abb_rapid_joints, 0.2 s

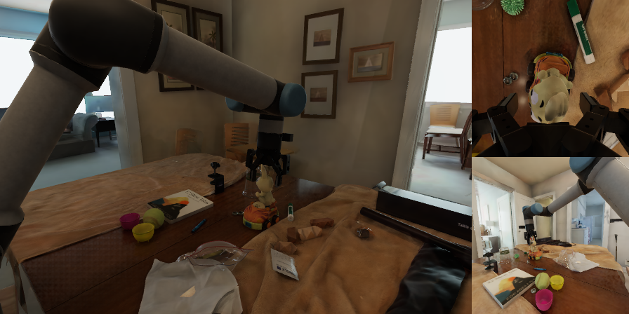R joints -186 -56 74 -100 -92 -20, 686 54 132, -14 -2 -99, 25 -97 -1, 78. Camera 116 -452 419, 64 72 -26, 75 -66 -1
MoveAbsJ [-186.0,-56.1,74.0,-100.3,-91.8,-20.3], vmax, fine, tool0;
g_MoveTo 77.6;

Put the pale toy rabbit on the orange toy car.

MoveAbsJ [-185.9,-58.2,69.0,-93.4,-92.2,-20.1], vmax, fine, tool0;
g_MoveTo 84.6;
